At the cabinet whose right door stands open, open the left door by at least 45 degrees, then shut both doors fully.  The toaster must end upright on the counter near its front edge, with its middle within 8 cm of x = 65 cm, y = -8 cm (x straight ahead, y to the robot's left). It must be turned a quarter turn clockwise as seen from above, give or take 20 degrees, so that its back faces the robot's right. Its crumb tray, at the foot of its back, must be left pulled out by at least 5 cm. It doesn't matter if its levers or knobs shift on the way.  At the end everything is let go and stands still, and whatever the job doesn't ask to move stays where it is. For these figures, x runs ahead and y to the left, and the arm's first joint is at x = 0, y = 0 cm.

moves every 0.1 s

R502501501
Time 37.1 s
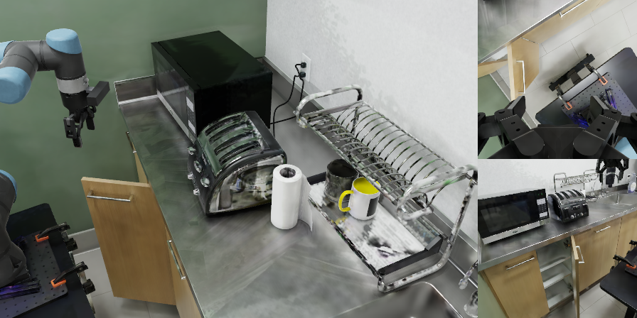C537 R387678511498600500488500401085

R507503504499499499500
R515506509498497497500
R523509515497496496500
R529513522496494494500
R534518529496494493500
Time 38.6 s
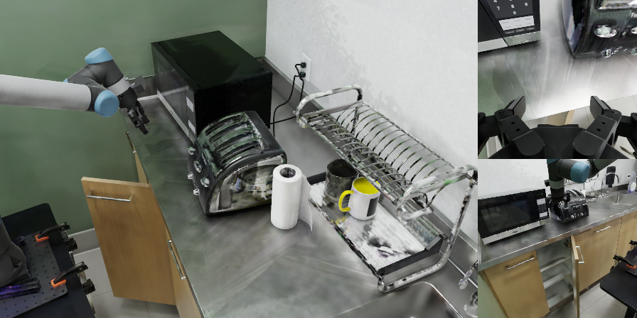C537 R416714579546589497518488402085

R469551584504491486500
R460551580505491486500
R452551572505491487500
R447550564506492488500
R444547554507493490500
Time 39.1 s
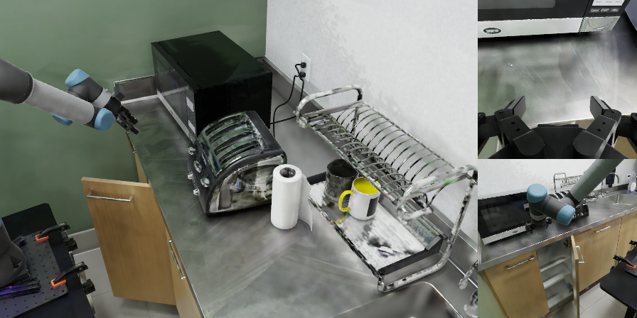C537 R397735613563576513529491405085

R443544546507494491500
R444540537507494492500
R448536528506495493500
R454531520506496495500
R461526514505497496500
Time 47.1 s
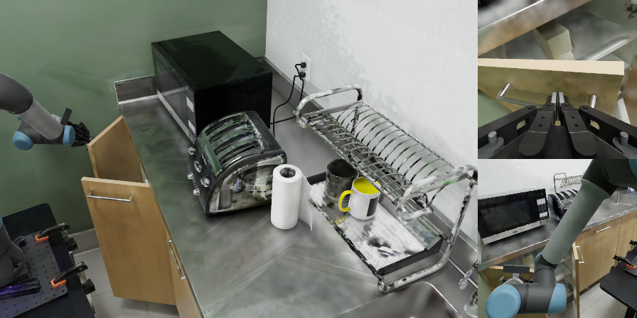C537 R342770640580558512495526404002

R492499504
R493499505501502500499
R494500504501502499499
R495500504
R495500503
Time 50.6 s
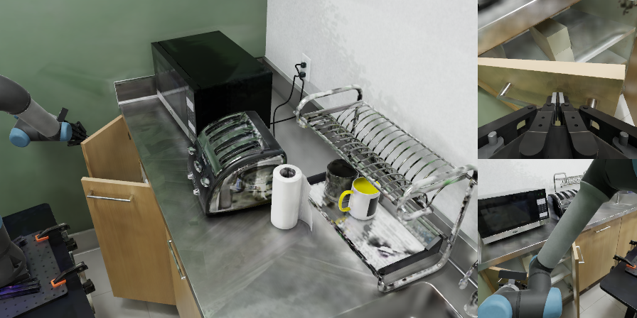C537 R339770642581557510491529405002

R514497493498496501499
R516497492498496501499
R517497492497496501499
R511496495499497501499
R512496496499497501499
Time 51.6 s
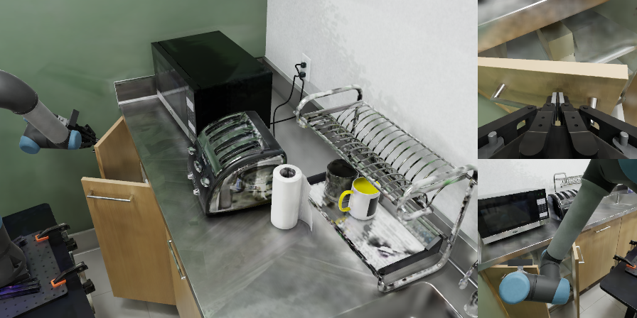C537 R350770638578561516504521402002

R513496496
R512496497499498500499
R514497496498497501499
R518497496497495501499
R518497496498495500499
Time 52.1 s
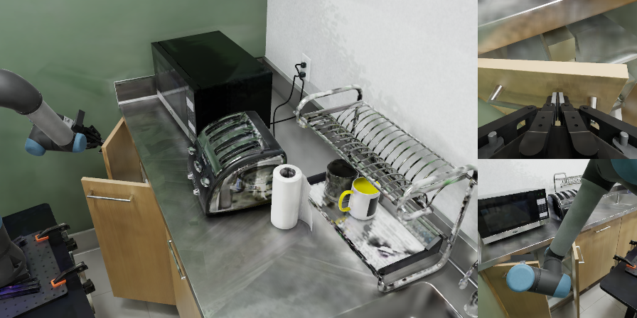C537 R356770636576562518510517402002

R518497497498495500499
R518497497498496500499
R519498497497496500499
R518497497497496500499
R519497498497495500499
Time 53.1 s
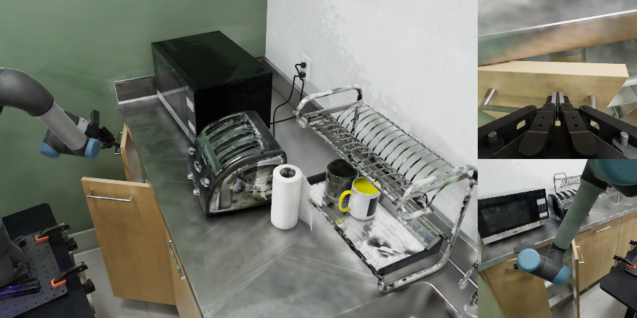C537 R371770636573564524524508403002

R517498501498496499499
R513498500499497499499
R511499500499498499499
R511499501498497500499
R512500501498497500499
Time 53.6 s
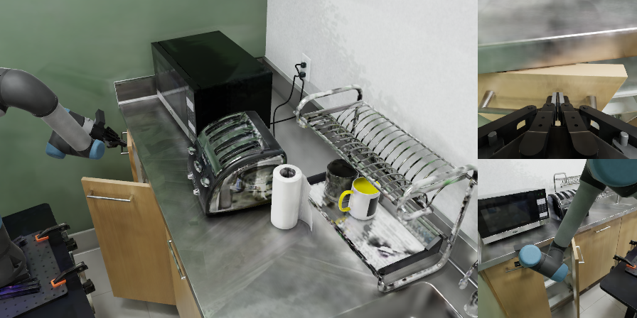C537 R376770637572564526530505405002

R512499501498497500499
R511498501
R510499501499498499499
R509499501
R508499501499498499499
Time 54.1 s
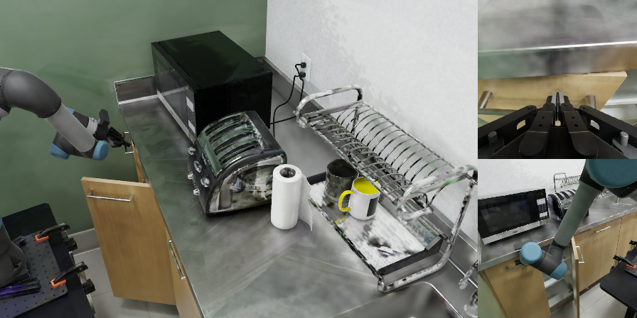C537 R379770637572564528533503406002

R508499501
R507499501499498500499
R507499501
R506499501
R506498501499500499499
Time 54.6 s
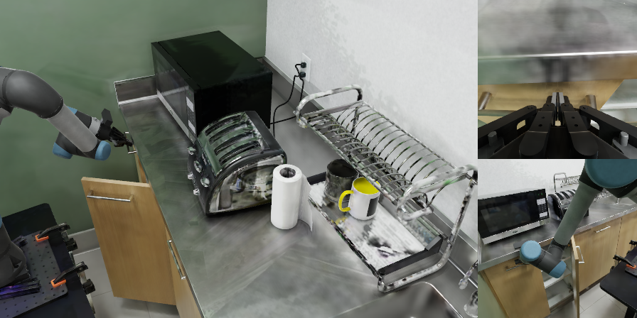C537 R382770638571565528535502406002

R506499500
R506499500499499499499
R505500500
R504499500
R504500500
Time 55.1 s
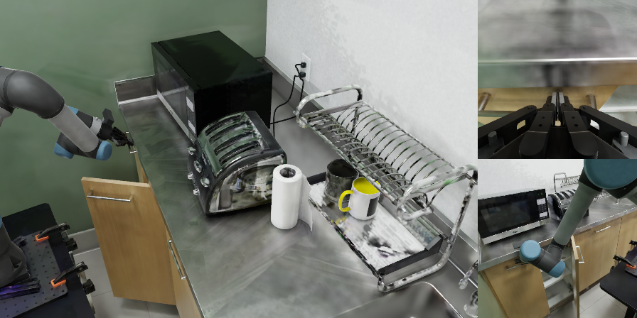C537 R383770638571564528537501407002

R505499500500499500499
R505499500
R505499500
R504499499
R504499500499500500499
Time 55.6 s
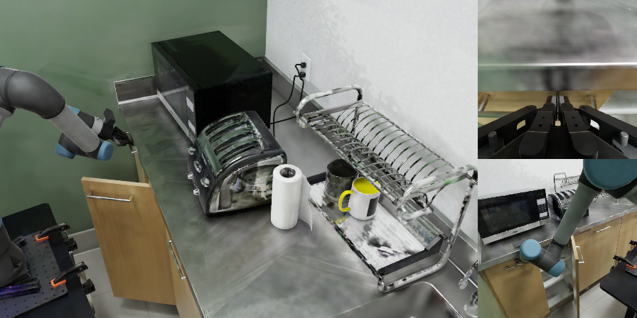C537 R384770639571564529538501407002

R504499500
R505499500499499500499
R504499499
R503499499
R502499499
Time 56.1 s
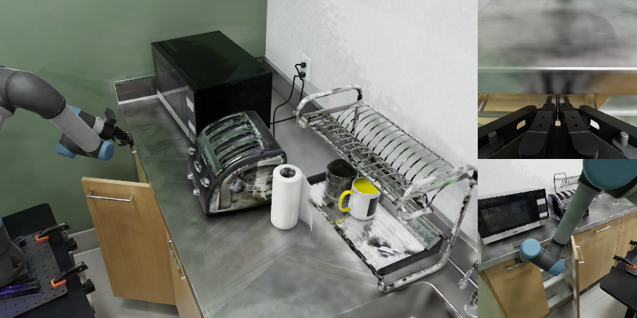C537 R385770639570565529539500408002

R502499499
R502499499
hold
R483481494
R451450481
R437437474
R458458482
R487486494
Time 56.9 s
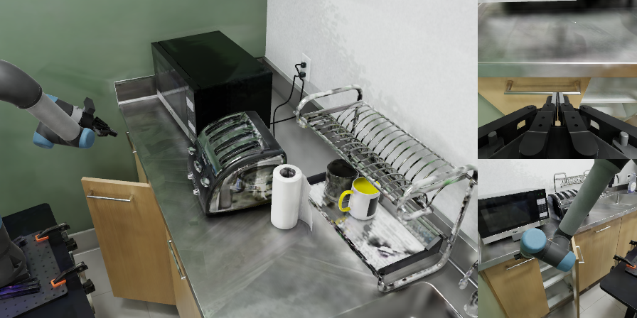C537 R369753632571565529538500408002

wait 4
R502499497
R510497489497498501499
R522494475494496503499
R533491461491494505499
R540489447489493507499
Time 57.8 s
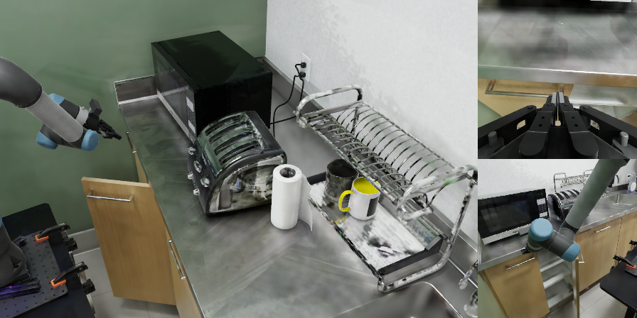C537 R377752622566570527543494410002

R541488435488491508499
R537488423488489510499
R530489416489488510499
R520491412491486511499
R509493411493485510499
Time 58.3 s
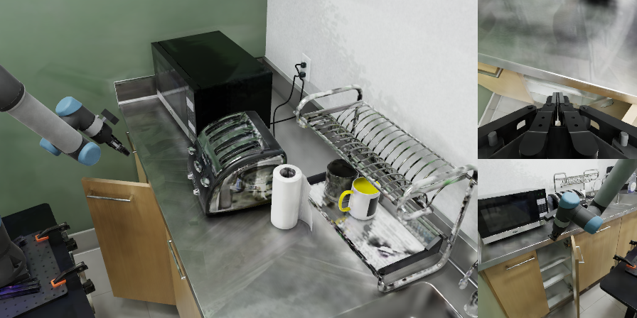C537 R391748590551582524558487420002

R496495414496485510499
R486496421499485508499
R478499430501485507499
R473501440503486506499
R471503452504488504499
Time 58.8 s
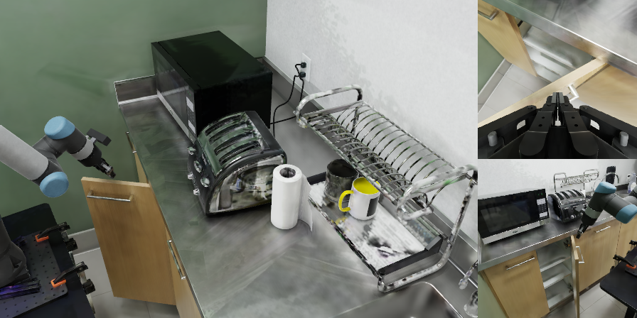C537 R383747553532588534578495438002

R471503463505490502499
R475503473504491501499
R481502482504494500499
R488502490502496500499
R494502495
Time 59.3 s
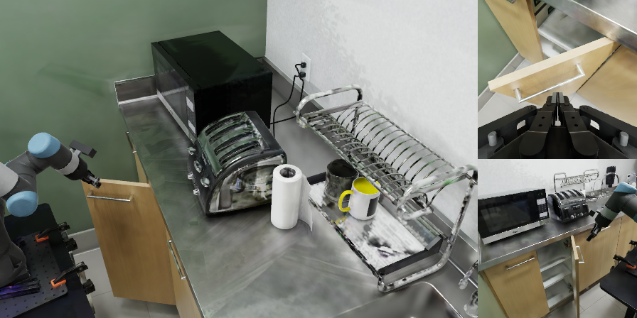C537 R374748543527587542585500447002

R499501498
R500500499
hold
hold
hold
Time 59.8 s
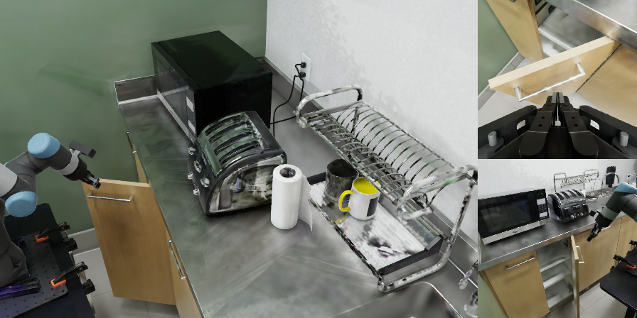C537 R374748543527587542585500447002

hold
R501502501
R503507502
R505515503
R507523504
R506529504
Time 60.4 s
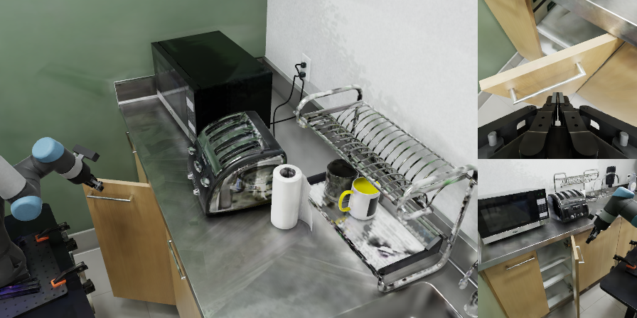C537 R376754544527587542585500447002

R505533503
R502536502
R499537501
R495536501
R493533499
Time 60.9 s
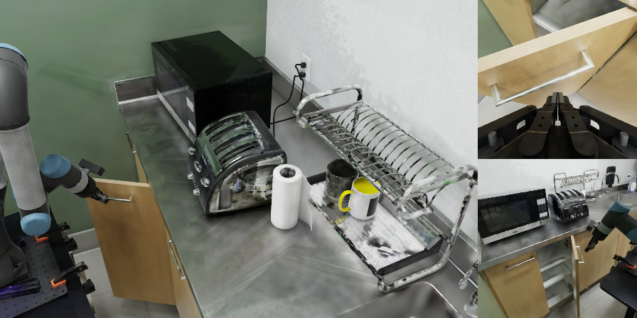C537 R377768545527586542585499447002

R492528499
R493521498
R494513499
R496506499
R498502500
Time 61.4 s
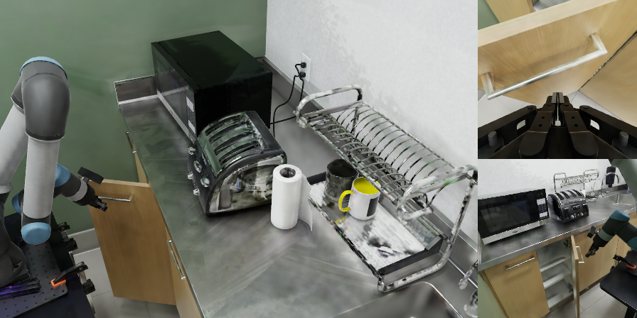C537 R374776544527587542585500447002

hold
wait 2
R500500505
R501500509
R502500512
R503500511
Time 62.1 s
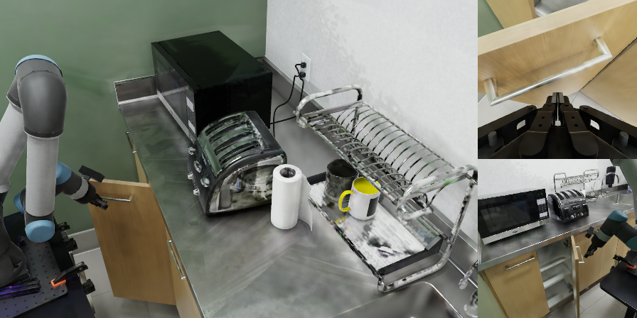C537 R374777547526587542585500447002

R502499509
R502499507
R502499505
R502500505
R502499505500501500499
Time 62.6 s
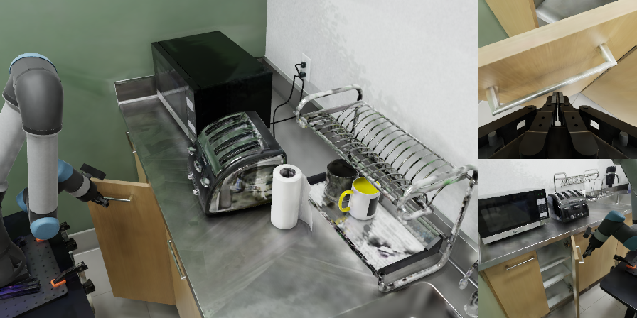C537 R375777550526587542585500447002

R501499505
R501499506500502500499
R501499507501502499499
R501499510501503499499
R502500511500504500499
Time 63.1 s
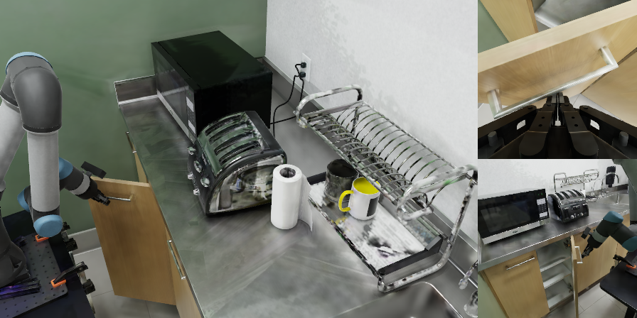C537 R375777552528586542583500444002

R502500515500505500499
R503499516500505500499
R503498517500505499499
R504499517500506500499
R504499517500506500499
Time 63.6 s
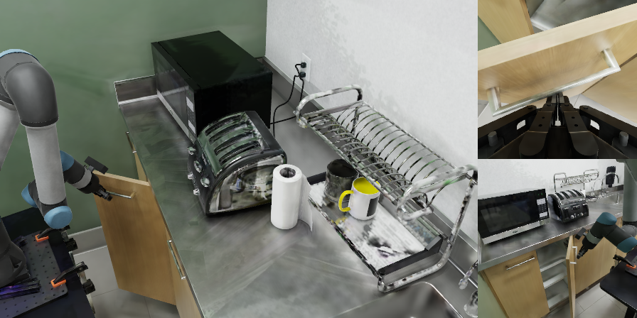C537 R376777559531587538578500437002

R504499517501506500499
R505498517501505499499
R506498517501505499499
R506499517500505500499
R506499516500506500499
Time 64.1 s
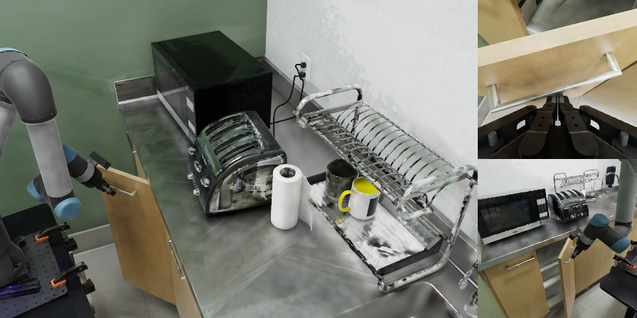C537 R377777566534587536572500431002

R507499517500506500499
R507498516500506499499
R508499516500505499499
R508499516500506499499
R509499516501505500499
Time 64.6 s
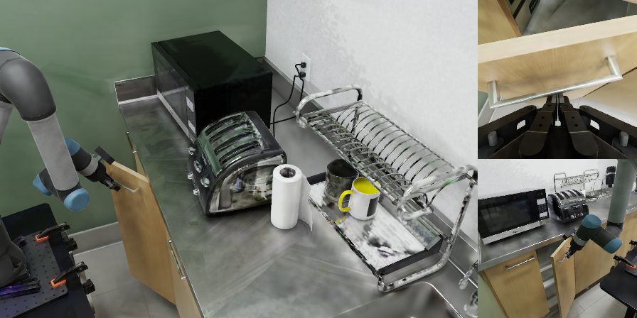C537 R380777573538587532565499424002

R508499515500506500499
R509499515500505500499
R509500515500506500499
R510499515501505500499
R511499515501506500499
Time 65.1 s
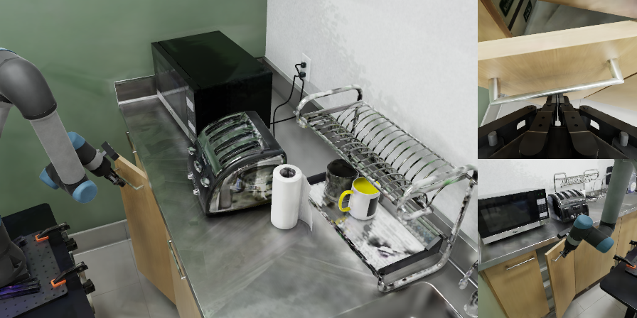C537 R384776579540587529558500419002

R511499514500506500499
R512499514500506499499
R511499513500505499499
R511500512500505499499
R508500509500504500499
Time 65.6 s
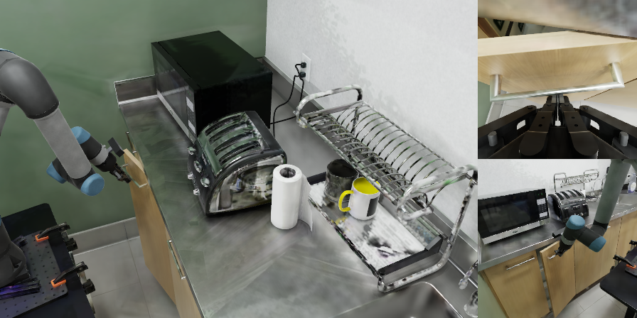C537 R389776585543587525551499414002

R508500508500503500499
R508499508500503500499
R509499508500504500499
R508500507500504500499
R507501506
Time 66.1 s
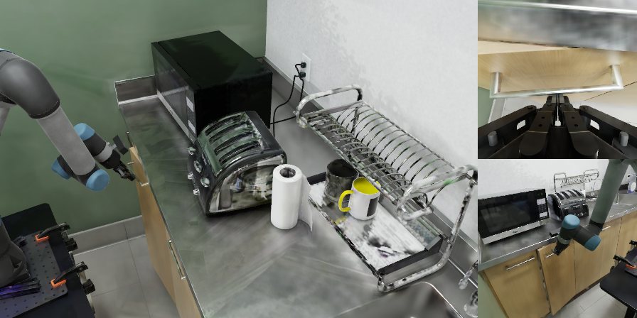C537 R392776587544587523547500411002

R506501506500502500499
R505500506500502500499
R505500505500503500499
R505501504
R505501503500502500499
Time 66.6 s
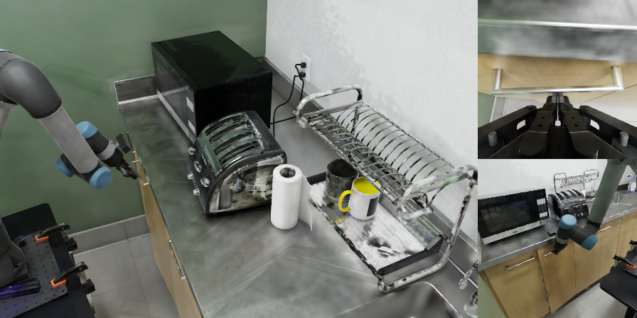C537 R394776589545587521544500410002

R504501503
R504501503500502500499
R503501503
R503501503
R503501503500501500499
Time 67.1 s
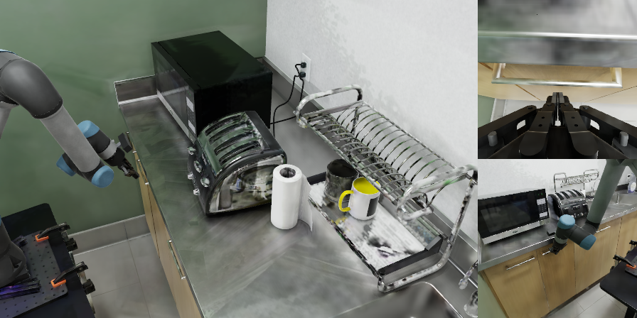C537 R395776590545587521542500409002

R503501503
R503501502
R502500502500501500499
R502501502
R503501502
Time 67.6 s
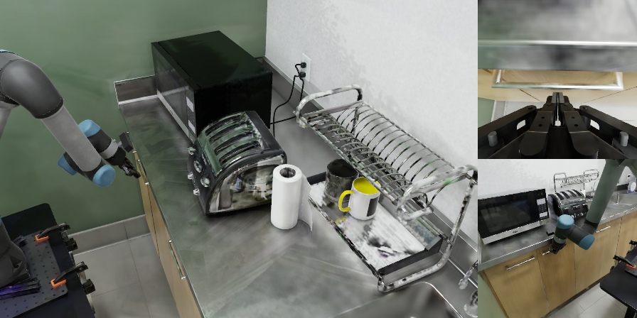C537 R396776591546587520540500409002

R503501502500501500499
R503500502
R503500502
R503501502
R503501502500501500499
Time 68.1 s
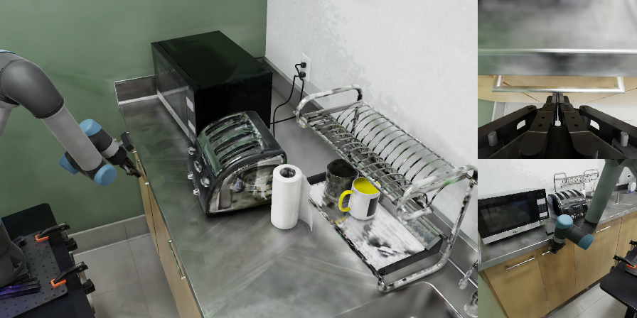C537 R397776592546587520540500408002

R502501501
hold
hold
hold
hold
R495498498500500500540
